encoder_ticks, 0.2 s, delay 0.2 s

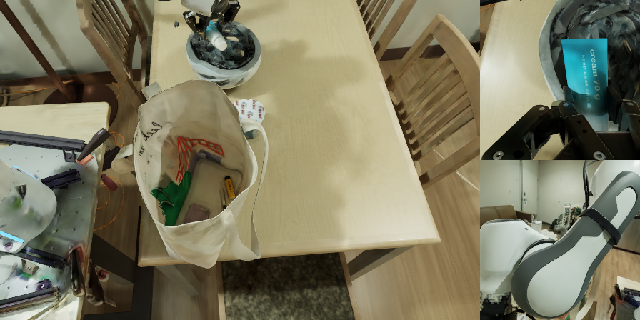R joints 17 22 24 -118 8 143 104, 443 423 224, -8 23 -97, 94 33 0, 38. Camera 479 -295 852, 2 47 -88, 100 -6 -1
2245,2294,2317,700,2142,3678,3233,38

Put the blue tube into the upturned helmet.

2307,2444,2288,812,2102,3738,3272,0
